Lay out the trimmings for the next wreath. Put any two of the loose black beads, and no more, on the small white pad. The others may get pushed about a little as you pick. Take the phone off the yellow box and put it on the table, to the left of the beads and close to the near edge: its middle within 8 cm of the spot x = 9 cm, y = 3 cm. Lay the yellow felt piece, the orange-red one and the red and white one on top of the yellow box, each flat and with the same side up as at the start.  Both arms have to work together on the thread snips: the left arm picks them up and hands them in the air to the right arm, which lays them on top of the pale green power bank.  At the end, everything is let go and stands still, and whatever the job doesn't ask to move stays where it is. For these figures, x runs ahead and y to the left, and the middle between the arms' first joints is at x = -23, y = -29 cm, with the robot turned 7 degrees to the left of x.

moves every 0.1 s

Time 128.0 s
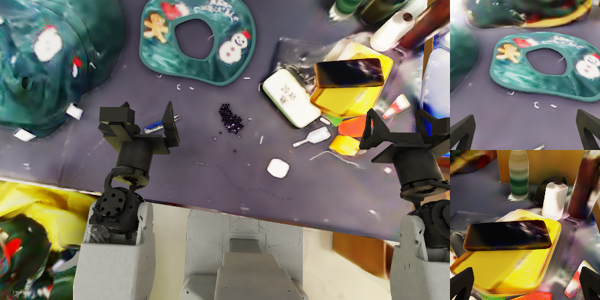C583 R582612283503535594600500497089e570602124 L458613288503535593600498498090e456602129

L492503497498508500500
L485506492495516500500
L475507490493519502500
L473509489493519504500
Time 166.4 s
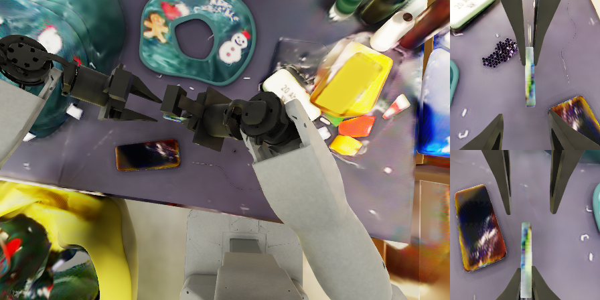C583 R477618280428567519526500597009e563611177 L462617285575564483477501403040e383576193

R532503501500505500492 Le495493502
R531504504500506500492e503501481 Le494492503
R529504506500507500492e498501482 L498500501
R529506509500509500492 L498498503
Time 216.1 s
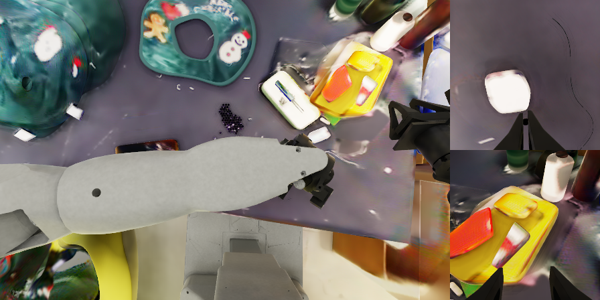C583 R589617288495556582600501506039e631587142 L527638254500600498440498420005e421582235

L517498503
L516501503
L515502504503500499497
L513499504
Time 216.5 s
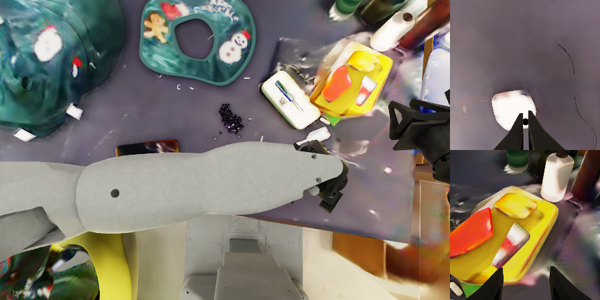C583 R589617288495556582600501506039e631587142 L531639252499600498439498421005e425583236

L509501506503500498497
L504504508
L502506508
L502505507
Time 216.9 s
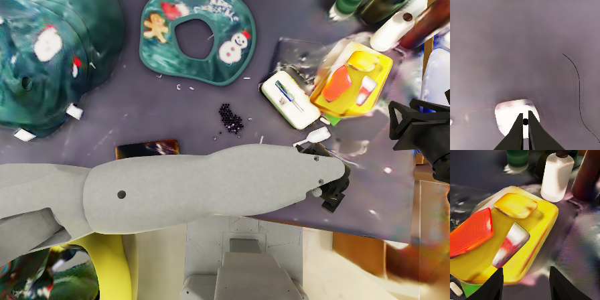C583 R589617288495556582600501506039e631587142 L532641252500600499440499420005e426584235

L503505508
L503505508
L503502508
L503499507
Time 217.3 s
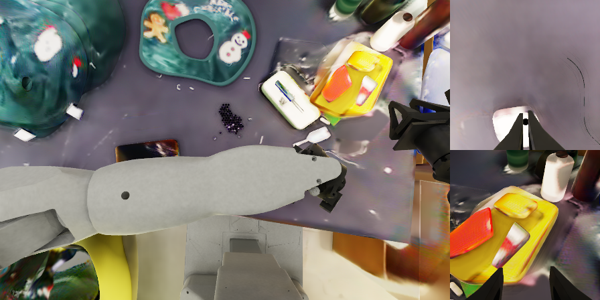C583 R589617288495556582600501506039e631587142 L533643252500600499440499420005e426585234

L503498508
L503497508
L503497508
L503497508
L502498506
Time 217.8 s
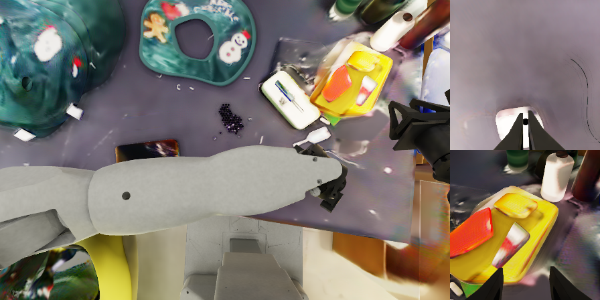C583 R589617288495556582600501506039e631587142 L533643253500600500440500420005e427585234

L501499504
L500499503
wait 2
L499500503
L497500505
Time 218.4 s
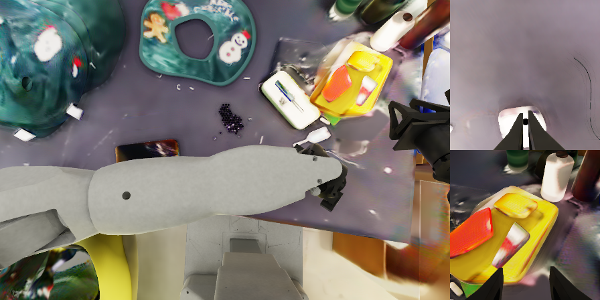C583 R589617288495556582600501506039e631587142 L533643254501600501439501420005e427585234

L496500506
L497500503
L498500501
hold
hold
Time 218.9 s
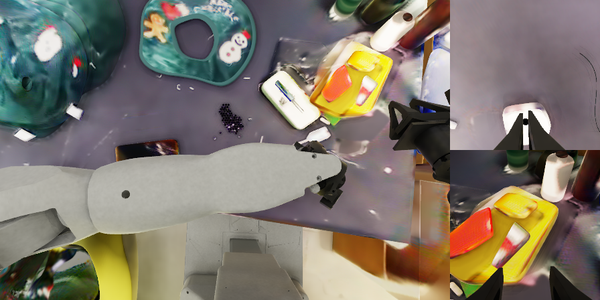C583 R589617288495556582600501506039e631587142 L533643255501600501439501420005e427585234

hold
hold
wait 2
L500500500500500500514
L500500500500500500513
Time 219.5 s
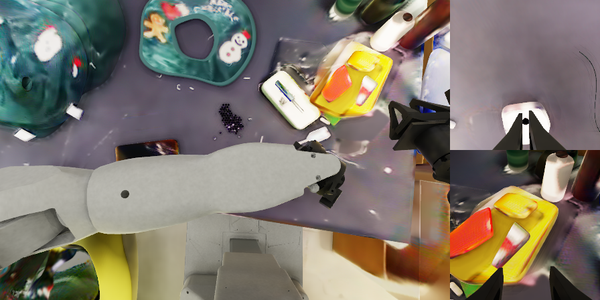C583 R589617288495556582600501506039e631587142 L533643255501600501439501420011e426585234

L500500501500500500511
hold
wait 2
L499488501
L498477502
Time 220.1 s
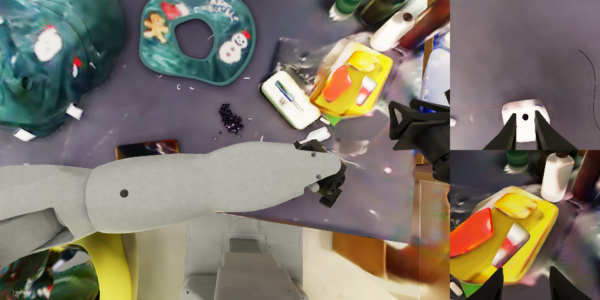C583 R589617288495556582600501506039e631587142 L532641255500600500439501421016e426584235

L490475509
L484480516500499500500
L476492517
L474499517500498501500
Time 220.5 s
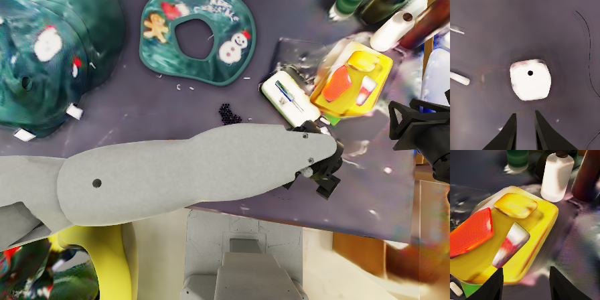C583 R589617288495556582600501506039e631587142 L527634261501600501440501420016e421580238

L475501516
L477502516e482489500
L477503516500498501500e483488501
L475502517
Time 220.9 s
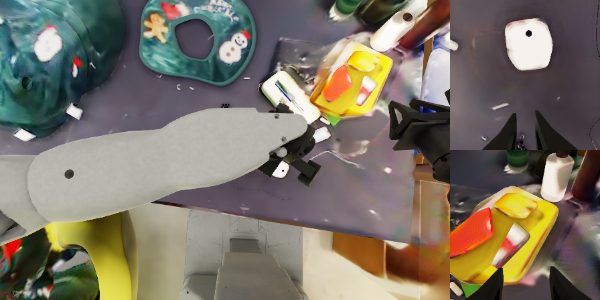C583 R589617288495556582600501506039e631587142 L519635267501600500442500419016e415577237

L484501513
L486501510
L487502509499499500500
L487501509
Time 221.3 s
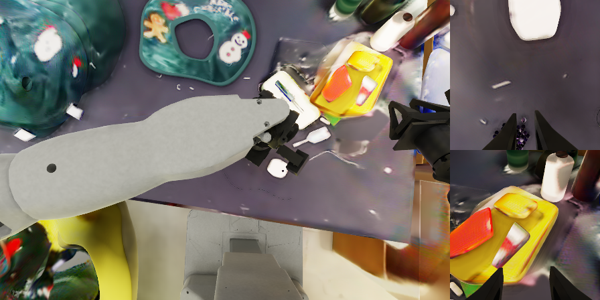C583 R589617288495556582600501506039e631587142 L514635271501600500442501418016e411575237

L490501507
L491502505
L493502504e494492503
L493502504e494492504
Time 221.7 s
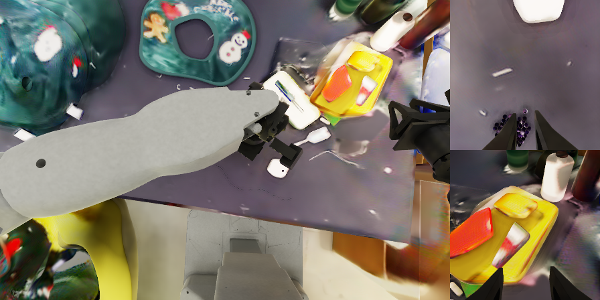C583 R589617288495556582600501506039e631587142 L511635273501600500443500418016e409574237

L491500507
L493500506
L493501505500499500500
L494501504
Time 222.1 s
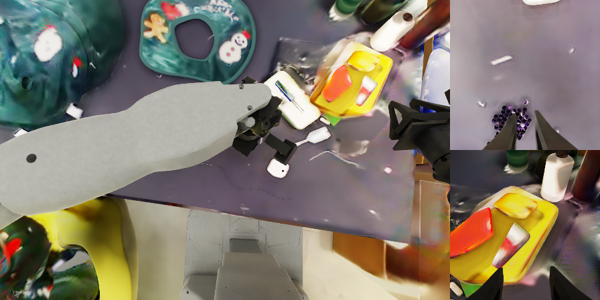C583 R589617288495556582600501506039e631587142 L508635276500600500443501418016e408572237

L496501502
hold
hold
hold
L499508500
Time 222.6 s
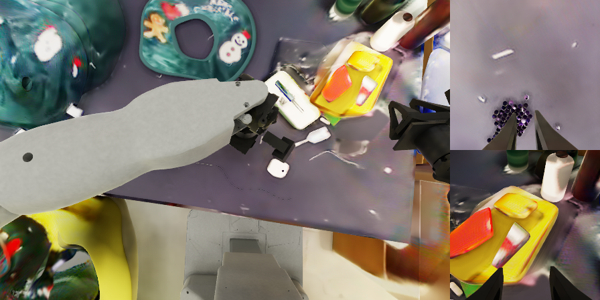C583 R589617288495556582600501506039e631587142 L508635277501600501443501418016e407572237

L498516500
L498514499
L499513496
L499512498
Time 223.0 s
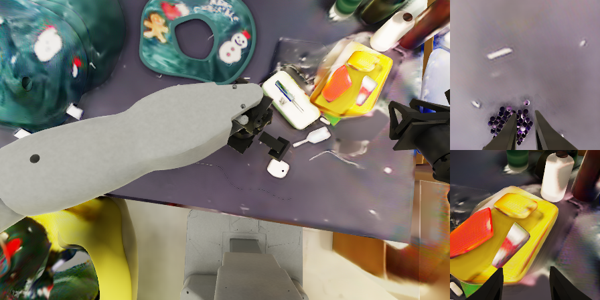C583 R589617288495556582600501506039e631587142 L506640278501600501444501417016e407573236

L499511499
L499511498
L501510498
L501509498
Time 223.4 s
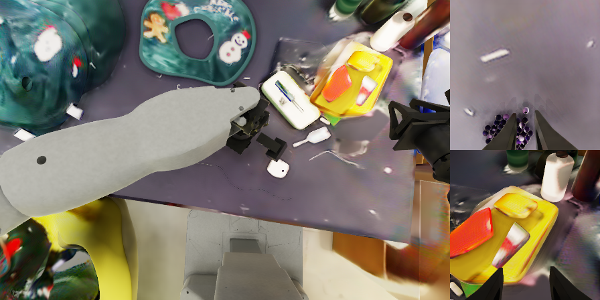C583 R589617288495556582600501506039e631587142 L506644278500600501444501417016e407574235

L501506498
L501506498
L501507499
L502505499
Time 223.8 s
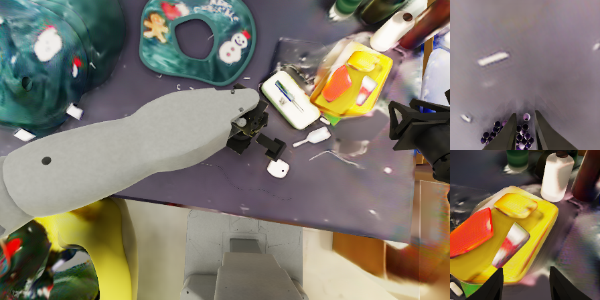C583 R589617288495556582600501506039e631587142 L506646278500600501444501417016e408575234

L501503498
L501501498
L501502498
L502501498
L502501498
L501501498
L501501498
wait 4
L500501499501500500484
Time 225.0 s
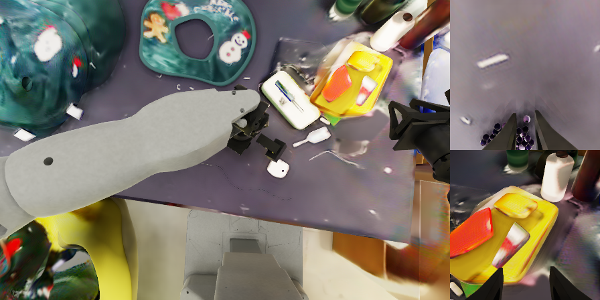C583 R589617288495556582600501506039e631587142 L506646278501600502444502417011e408575234

L500501500501499500484
L498501497
L498501497
L498501497
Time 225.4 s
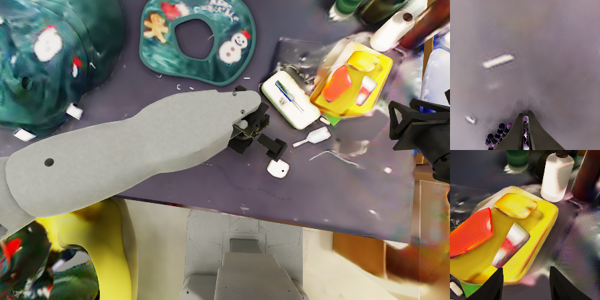C583 R589617288495556582600501506039e631587142 L506646278501600503444503417005e408575234

L499501498
L499500498
hold
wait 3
L501488499
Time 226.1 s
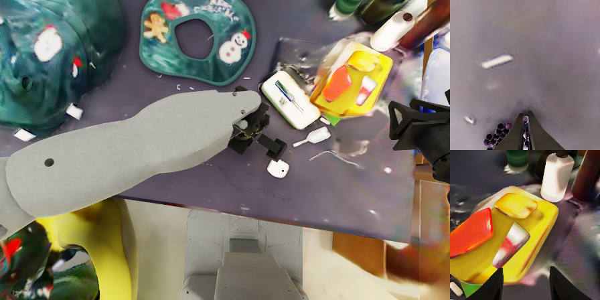C583 R589617288495556582600501506039e631587142 L506646277500600501444501417005e408575234

L501476498
L511472499502501499497
L518474501504501499497
L523482499505502499497
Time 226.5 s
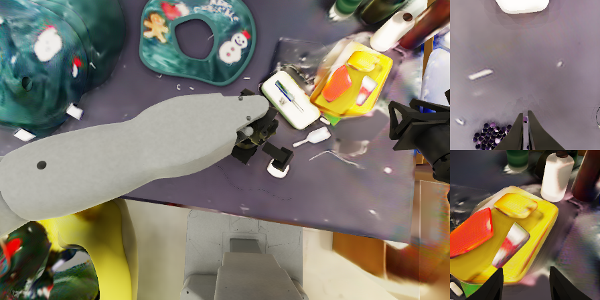C583 R589617288495556582600501506039e631587142 L509640271499600498444497417005e409574235

L528489495504502499497
L529493492503502499497
L528494493504502498497
L527492494504502498497
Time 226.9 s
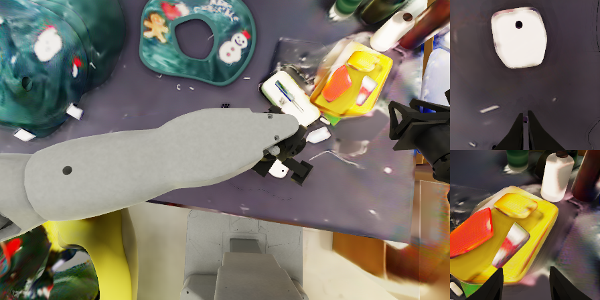C583 R589617288495556582600501506039e631587142 L518639264499600498442498419005e414576238

L526492494504502499497
L518494499504501499497
L516496502504501498497
L515498503504501498497
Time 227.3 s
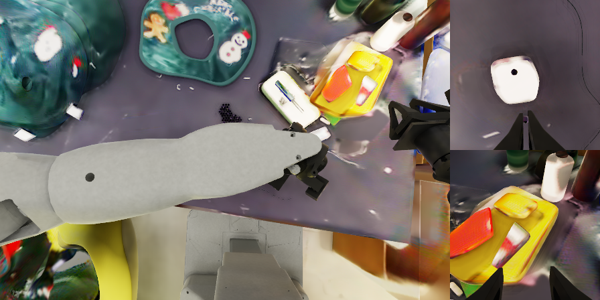C583 R589617288495556582600501506039e631587142 L524639259499600498440498420005e419578239

L515499503504500499497
L512498504503500499497
L509500507503500499497
L504503510504500499497
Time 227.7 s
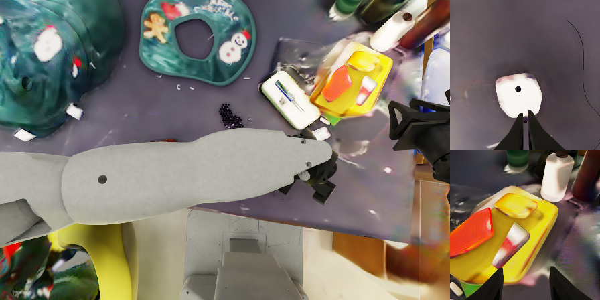C583 R589617288495556582600501506039e631587142 L528639257500600498439498420005e422579239

L503504511504500499497
L503505510503500499497
L503504510503500499497
L503504511504500499497
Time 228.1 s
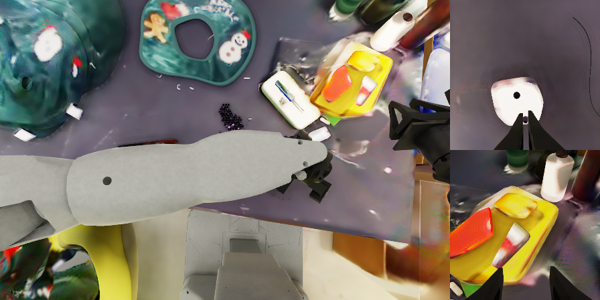C583 R589617288495556582600501506039e631587142 L527643257499600498440498420005e422580238

L504501510504500498497
L503498510504500498497
L502496511503500499497
L502496512504500499497
L503495512504500499497e501501499
